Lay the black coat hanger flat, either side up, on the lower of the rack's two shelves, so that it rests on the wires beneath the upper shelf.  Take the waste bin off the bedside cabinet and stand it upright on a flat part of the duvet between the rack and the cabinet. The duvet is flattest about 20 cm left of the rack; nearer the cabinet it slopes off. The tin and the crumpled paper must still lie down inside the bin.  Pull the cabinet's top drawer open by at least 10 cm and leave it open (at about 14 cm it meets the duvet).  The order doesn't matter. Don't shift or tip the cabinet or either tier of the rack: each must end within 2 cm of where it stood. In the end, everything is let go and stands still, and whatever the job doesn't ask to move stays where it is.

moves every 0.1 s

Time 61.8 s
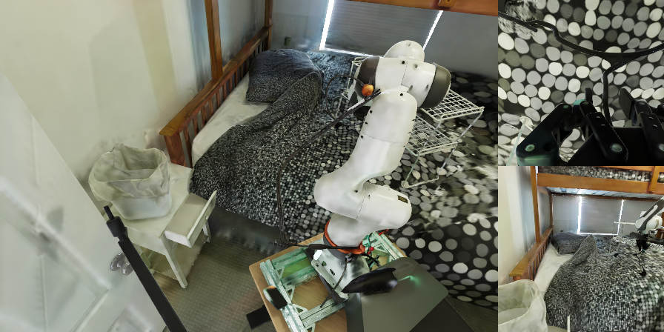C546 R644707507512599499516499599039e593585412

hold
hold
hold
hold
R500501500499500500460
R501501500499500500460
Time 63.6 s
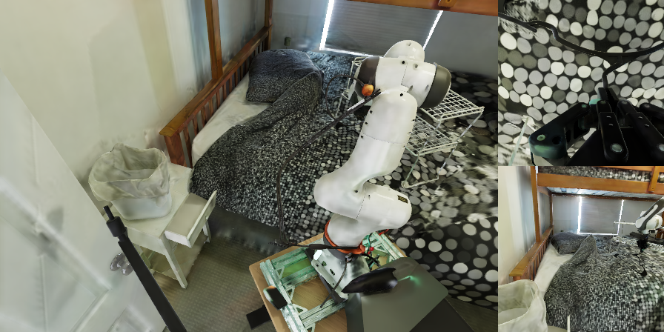C546 R644707506512599498516500599007e592584412

R485478504
R470462505500494501493
R456448505501490502493
R444440504501484504493
R438437502501479506493
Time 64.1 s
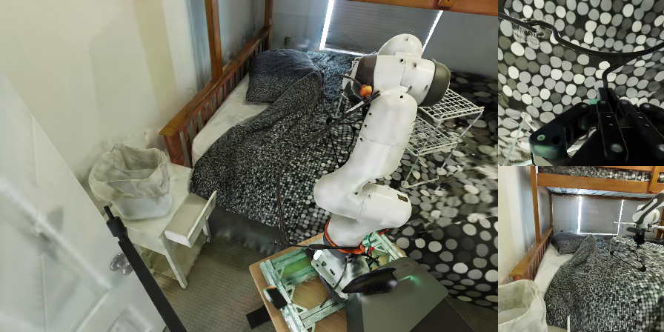C546 R632694510510599498505501600007e588581408

R439442499500476507493
R443449498500475507493
R453460496499474506493
R462469496498474506493
R472479494497474506493
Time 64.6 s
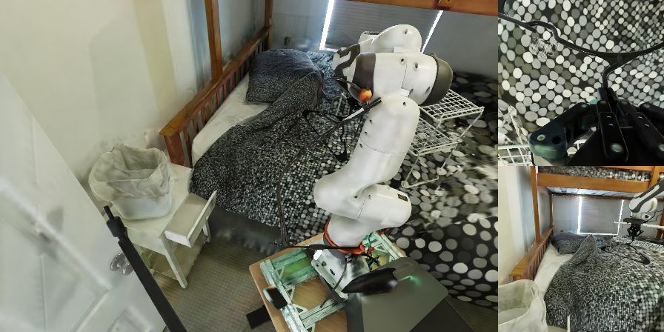C546 R613678511503600498472503596007e583576400

R480487494496474506493
R485492494496474505493
R488495495495474505493
R489496496495474505493
R489497497495474506493
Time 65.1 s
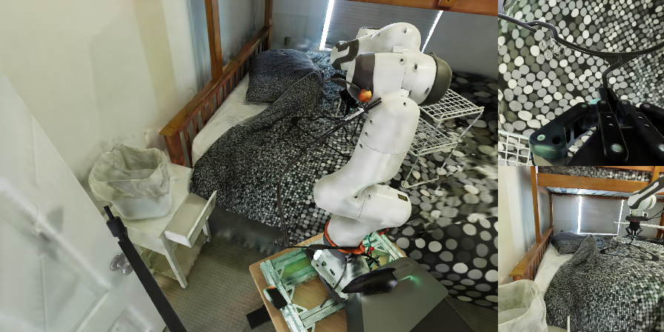C546 R608676508499600491441507580007e583576401

R490498499495474506493
R490499499495474506493
R491499499495474506493
R491499499495474506493
R492499500495474505493
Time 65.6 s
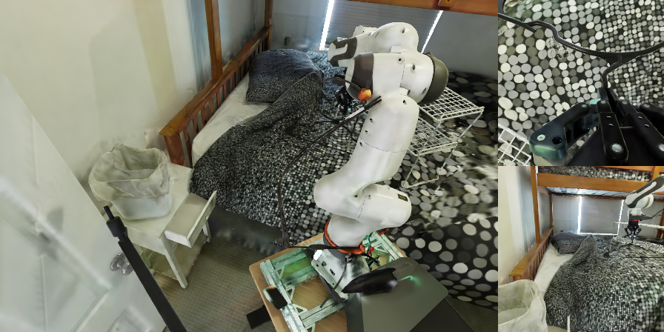C546 R604675506497598482417508555007e583577403

R493499500495474505493
R495499501495473504493
R497499501495473503493
R500499502495473501493
R501500502495473501493
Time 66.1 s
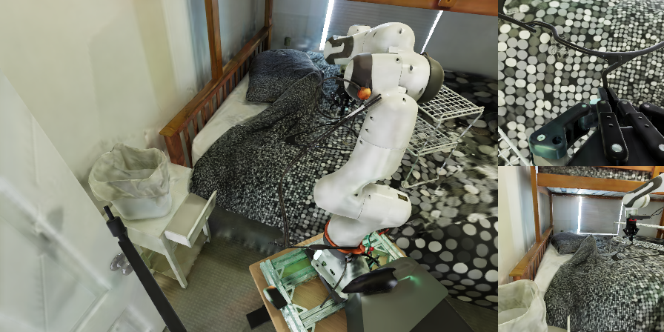C546 R600676505498597475403504523007e583579407

R502500503495473500493
R503501504494473499493
R504501506494473498493
R505502507494473498493
R505502509495473498493
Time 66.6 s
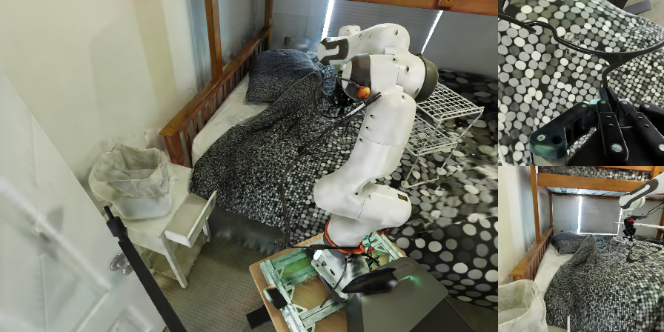C546 R600676505507594468401504488007e583581411

R506502510495472497493
R507502510495472496493
R507502511495472496493
R508502512495473495493
R509502513495473495493
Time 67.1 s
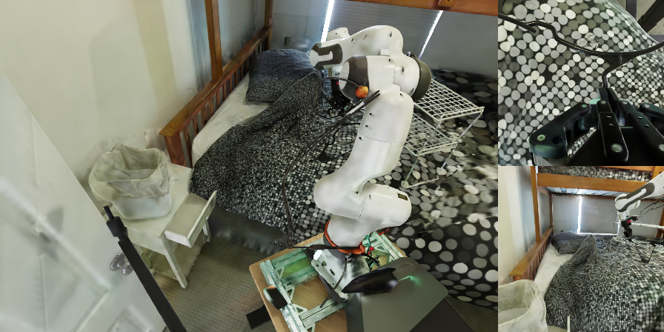C546 R602678507521592466411504455007e582584414

R510503514495473494493
R511503515495473494493
R511503515495472494493
R511504517496472494493
R510504518497472494493
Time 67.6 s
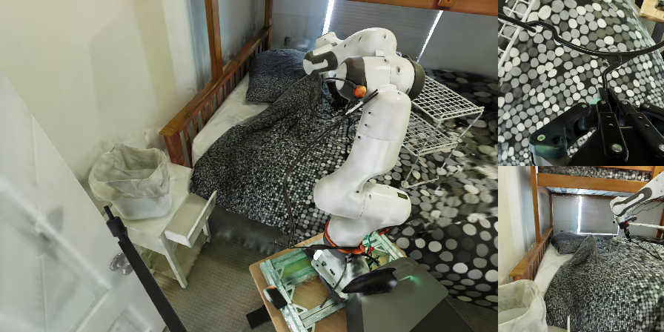C546 R606680510538587468431503427007e581585417

R510505519498472494493
R509506518498471495493
R509507516498471495493
R509507515498471495493
R509506514498470495493
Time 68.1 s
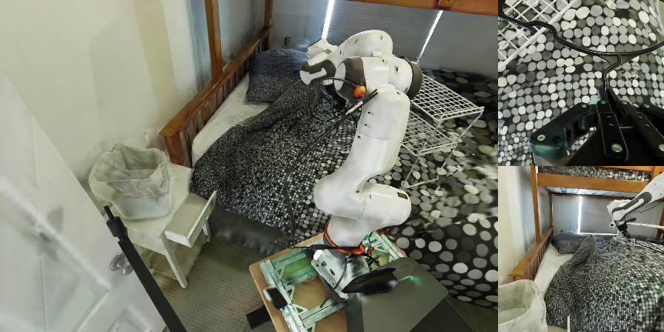C546 R610682515552582477459501409007e581586417

R511506513498470495493
R514505511499470495493
R519505510499470496493
R524504508500469497493
R530504506501469498493
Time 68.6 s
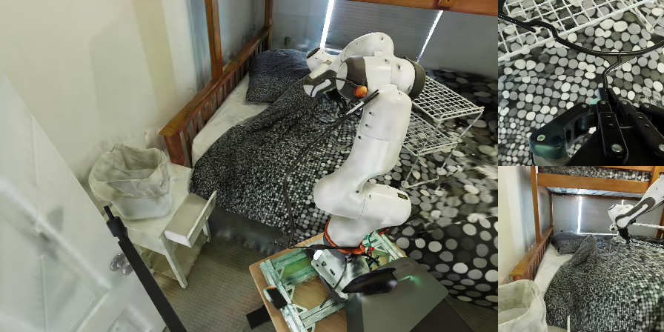C546 R616686521561579491490497401007e582585416

R532504504501470499493
R523502500502477499493
R518501498502481500493
R513500499502483500493
R511499500503484500493
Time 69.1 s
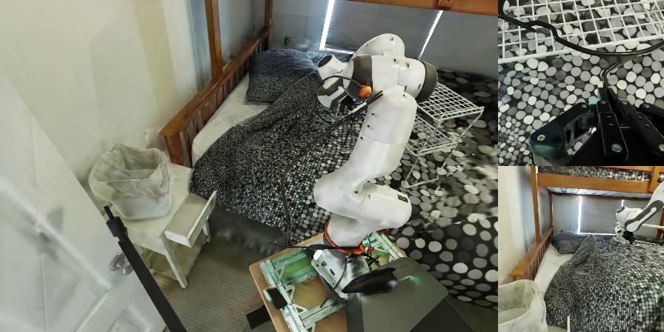C546 R627689523562578506516496401007e585583412

R510499500503485501493
R508499499503487501493
R506499498503489501493
R504498498503490501493
R502498498503490501493
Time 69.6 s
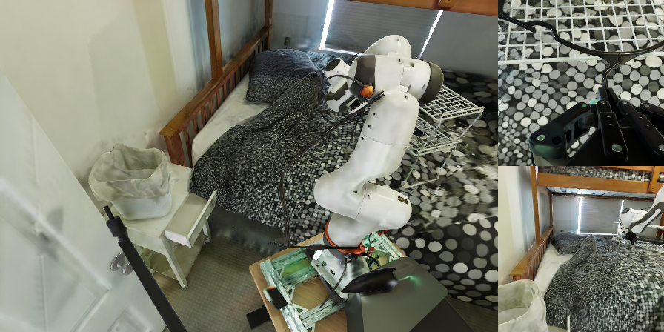C546 R633690524560579514528496404007e587582411

R502498499503490501493
R501497498503491501493
R498497497503493501493
R495496497503495501493
R493495497503495501493
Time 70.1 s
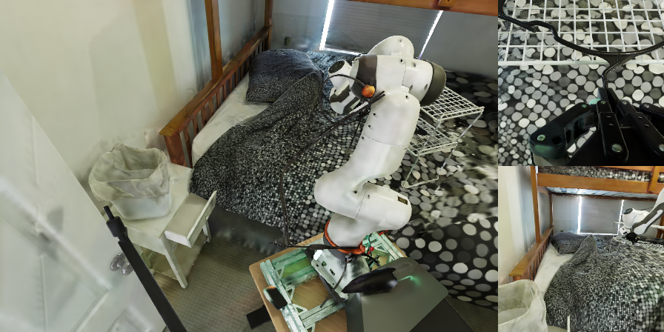C546 R636691524560579517532496405007e588582410

R492495497503496500493
R493495497503496500493
R494496497502497501493
R496497497
R498498498
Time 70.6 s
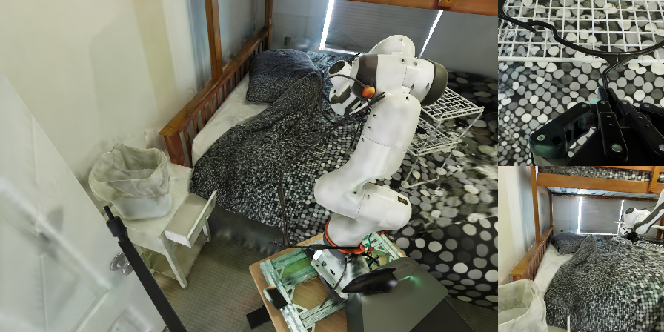C546 R634690524559578520536498407007e587581408

hold
hold
R499502502
R499502502
R500502502
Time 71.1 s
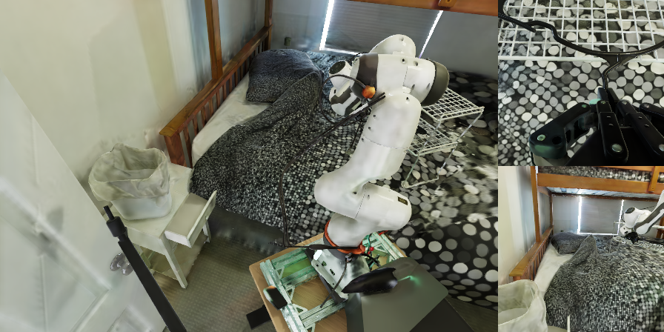C546 R634689523558579521536498407007e587580407

R500502502
R500502502
R500502502
R500502502
R500502502
R501501502
R501501502
R501500502
R501500502
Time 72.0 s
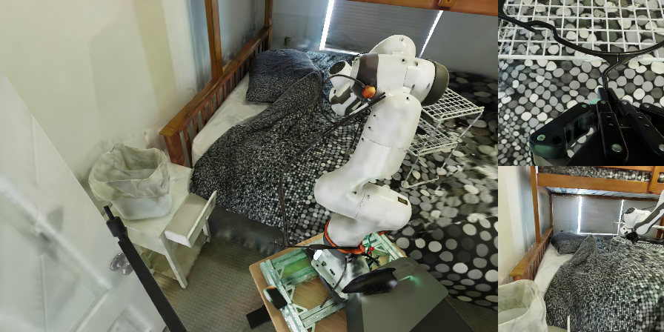C546 R634690523558579521536498407007e587580408

R500499502
hold
hold
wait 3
R510503503
R520506506
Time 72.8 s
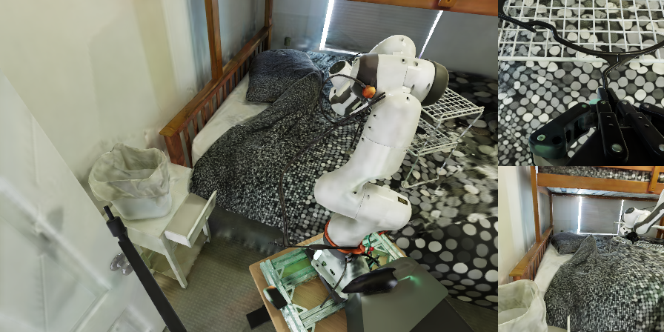C546 R634690524558579521536498407007e588581408

R532510512
R541513516
R535511515
R531510516
R527509517501496499493
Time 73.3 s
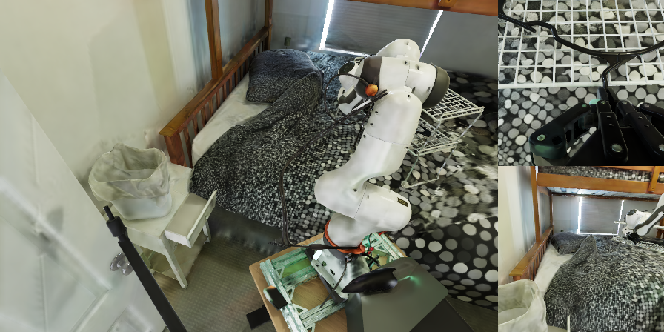C546 R646694527558579518532498405007e593585413

R526507517501496499493
R526506516501496499493
R519504513501496499493
R512502510500495499493
R506500508500495499493
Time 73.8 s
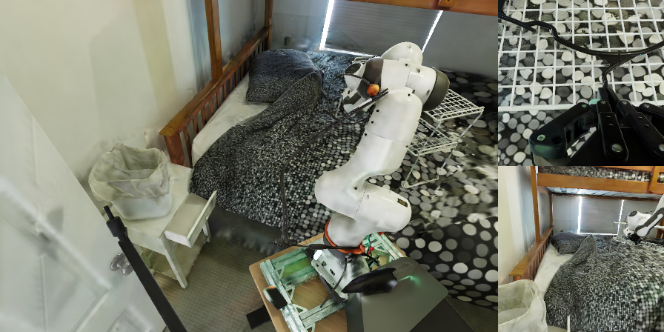C546 R653696530558579518532499405007e596588416

R503498506500495499493
R502498505500496499493
R502498505500496499493
R502499503500497499493
R502499502
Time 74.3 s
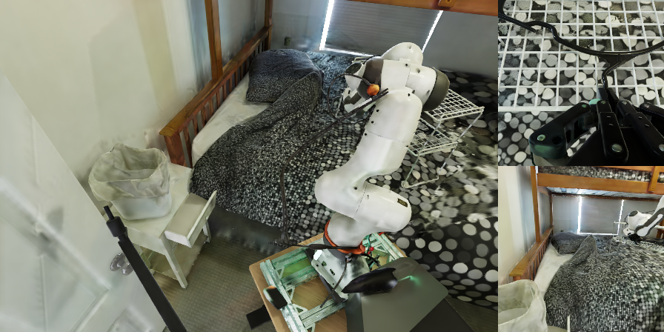C546 R653695531558579520535499406007e596589416

R501500501500499499524
R500500501500499499524
R499500500500500500523
R498500500500500500514
R499501500500500500506
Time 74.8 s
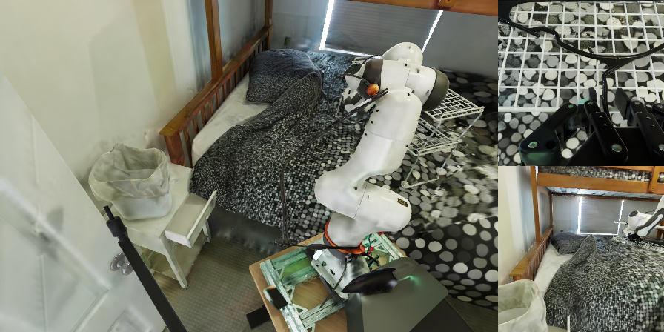C546 R653695531558578521536498407031e596589416

R499501499
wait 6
R490493496
R481487492
R466474486
R454463479
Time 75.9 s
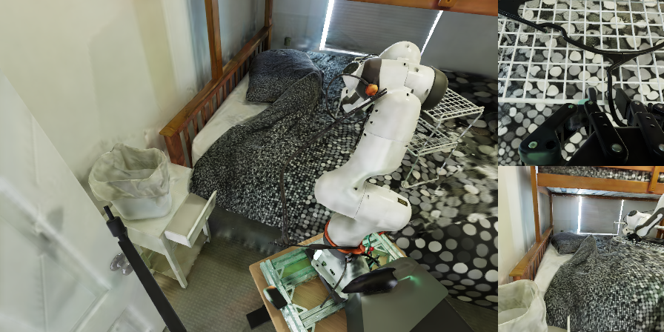C546 R649693532558578523538499407031e594587415

R448451472500502502519
R447444466499504502519
R449440463498504502533
R451440461497503502524
R454443462497502502531
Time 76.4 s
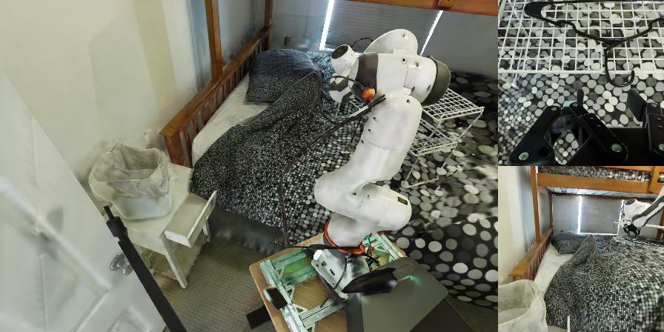C546 R630673528557579524536502407063e585578403

R456447463496501502522
R464458466496501502520
R471467470496501502511
R482482475496501502505
R490492480496501501500
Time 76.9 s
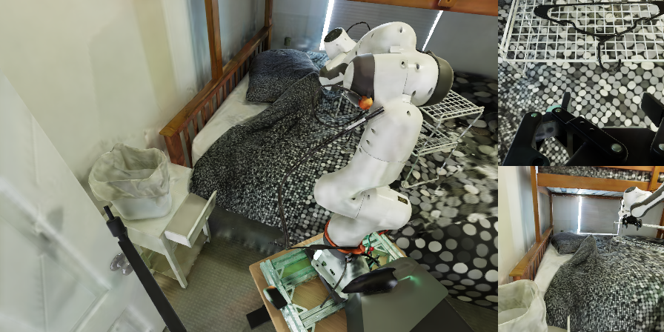C546 R619659522556580524536503407088e578573392

R495499483496501501500
R496502485496501501500
R496502486496501501500
R496501486496501501500
R496499489
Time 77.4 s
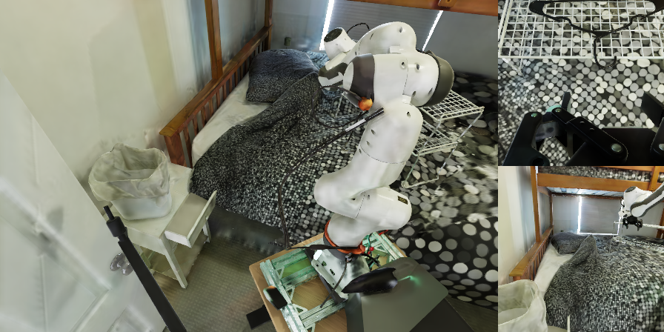C546 R619659520555581521536501407088e577572391

R497498492
R499498495
R501499498
R502500499
R502501501
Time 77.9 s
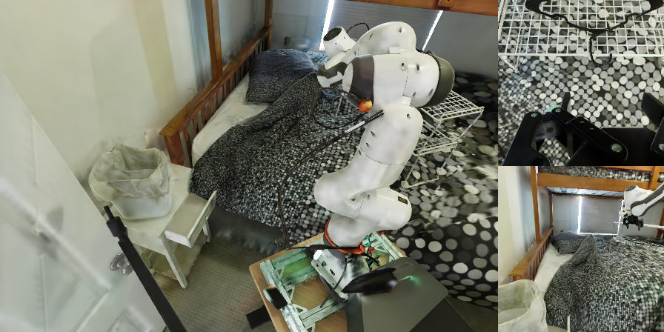C546 R618658518555581520535499406088e577572390

hold
R500501502
R499501502
R499501502
R500501502
R500501502
R500501502
R500501502
R500501502
R500501502
R500501502
R500501502
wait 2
R500500502
R500499502
R500499502
R497499504e500500501
R486499508502500502500e499501502
R470499515504500504500e498502505
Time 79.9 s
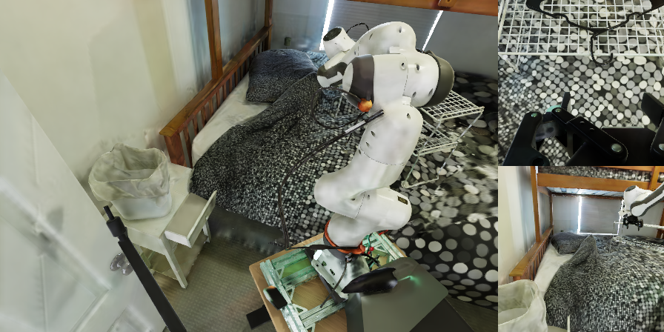C546 R617659519554581521536500407088e576572391

R449499522506501507500e496503509
R428500527507502509500e493504513
R408500530508503511500e491505517
R391501530508504513500e487507520
R376502526507505515500e483508522
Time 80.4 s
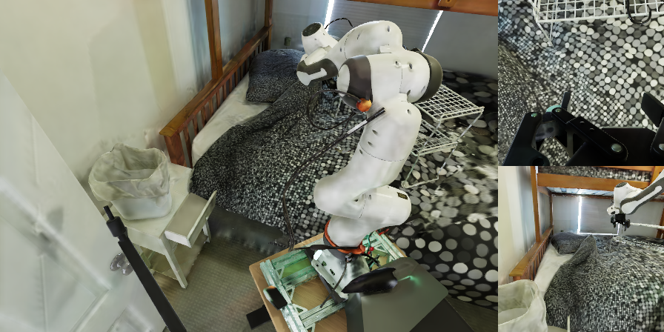C546 R590659528545585529536513407088e574573394

R363502519506505517500e478510524
R351502510504506518500e473511524
R396501504502505513500e480509518
R389501496500506513500e475510517
R376501486500506515500e470512516
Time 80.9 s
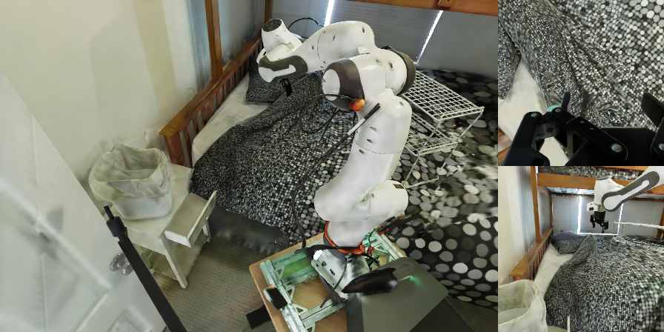C546 R535659531524591534528527408088e565576400

R346501471498507517500e461514515
R382501473498505512500e468512511
R375501461496505511500e463513508
R370501449495506512500e459514505
R404500460496505509500e468512504
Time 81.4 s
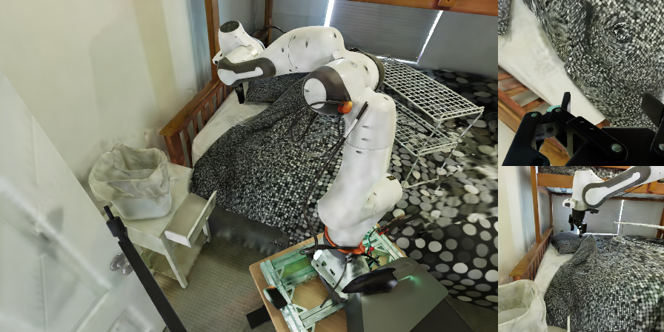C546 R487660519508594532520530407088e554579403

R389501443494505510500e462514499
R381501426493505510500e458515494
R411500442494504507500e466512495
R402499425493504507500e462514490
R400499411492504507500e460515485
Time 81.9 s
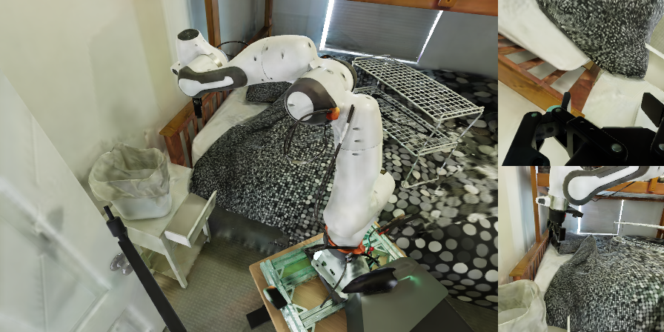C546 R441661490493597524513525404088e540584400

R393499392490504508500e456517480
R423499418493503504500e466514484
R430499414493503503500e467514481
R437499414492503503500e468515480
R437498405491503503500e468515476
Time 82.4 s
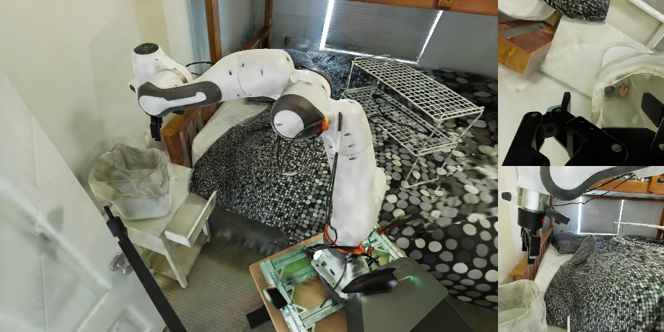C546 R408661452484598513510515402088e528588393

R442498402492502502500e470515474
R453498412493502500500e474514476
R467498433495502499500e479512481
R481498459497503499500e485509487
R492498483499503498500e491506493
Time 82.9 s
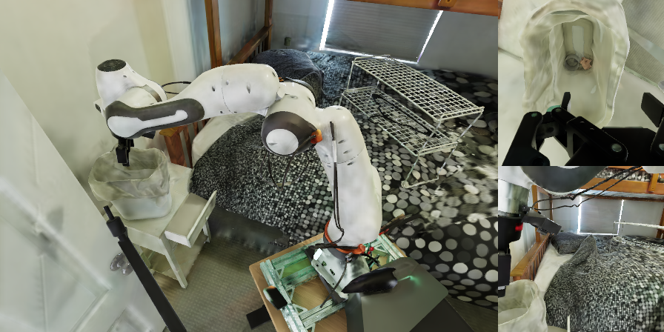C546 R391661422480598506510508401088e521591385

R499499497499502498500
R502498502500502498500
R503498501500502497500
R503498499
R503498498
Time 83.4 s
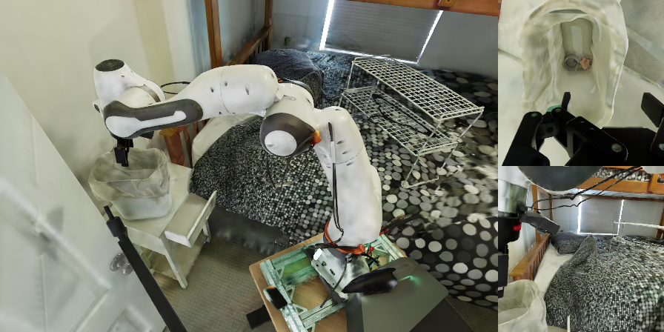C546 R391661422481598505509507401088e520592385

R502499499
hold
hold
hold
hold
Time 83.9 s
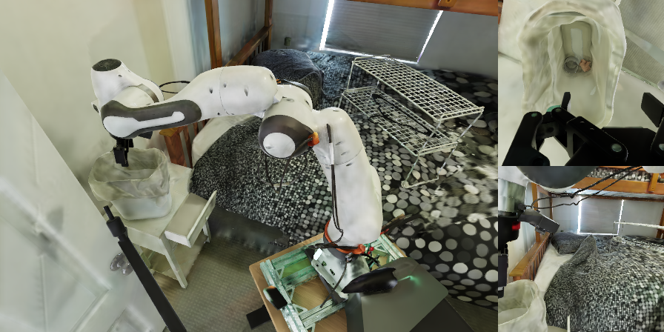C546 R392661422483598506508507401088e519592385

hold
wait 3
R494511495501500501493
R489522491502500501493
R482534487503500501482
R478542486505500502488
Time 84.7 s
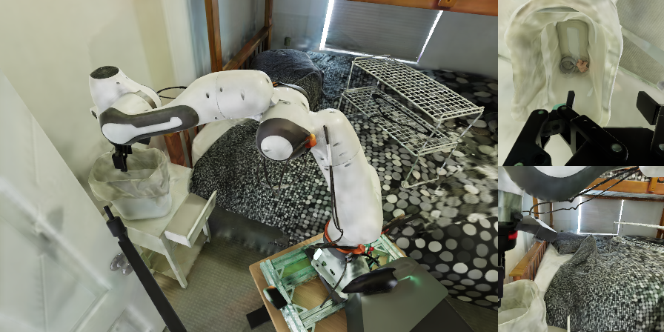C546 R390665420483598505508507401079e517594384

R476545487507499502489
R483532494506499502500
R485531498506499501495
R486530502506500502495
R486532506505500502500
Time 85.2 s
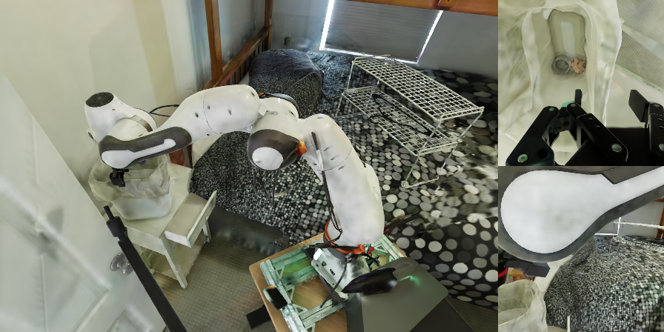C546 R384680414484598508508510401063e511600382

R485536507505500502500
R487536508504500502500
R487533509504500502500
R489521508504499502500
R491510507504499502500
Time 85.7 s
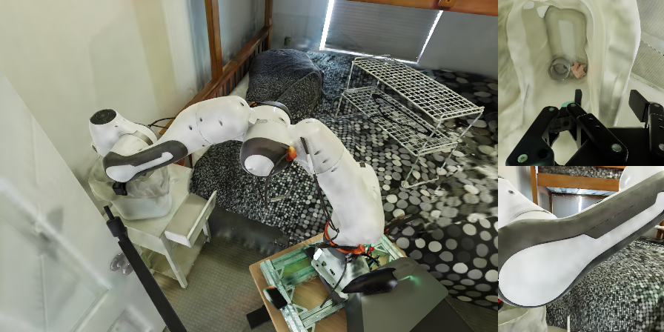C546 R381693415484598509508511401063e508605383

R493502506504499502500
R494498505503499502500
R495497505503499502460
R496499505503499502460
R497500504503499502460
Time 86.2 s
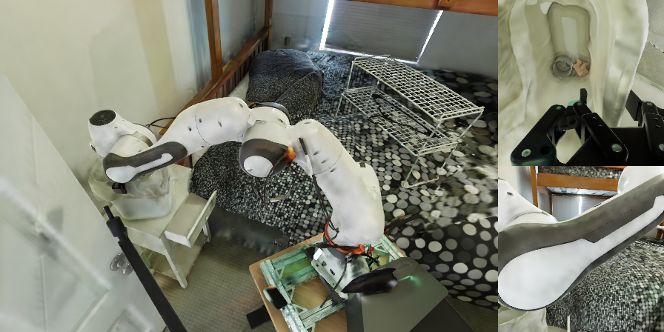C546 R380693416483598511508513401047e507606383

R498501502502500501460
R500502501501500501460
R501501499500500500467
R502501499500500500476
R502500499500500500484
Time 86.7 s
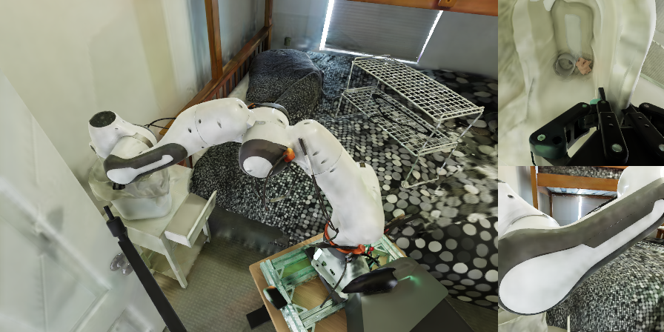C546 R379693417482597513508514401007e507606383

R502500499500500500493
R502500499499500500493
R502500499499500500493
R502500499
R502500499
R503500499
R503500499
R503487499
R504474499
R515455496
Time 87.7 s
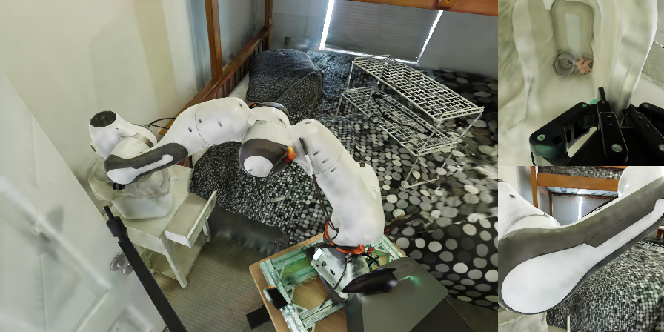C546 R379692417481597513508514401007e508605383

R526437493
R542428489
R537442490
R546445488
R551448486
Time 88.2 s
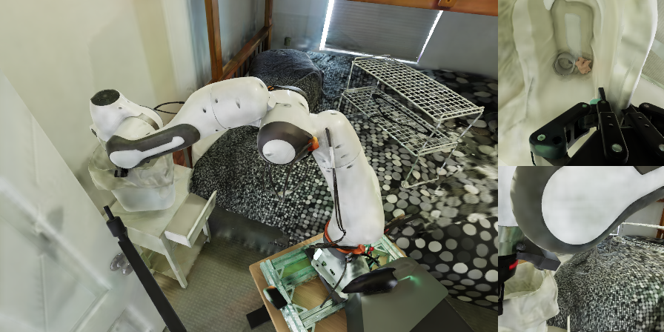C546 R388674415481597513508514401007e517593381

R558445485
R561440484
R563437484
R555444486
R546453488
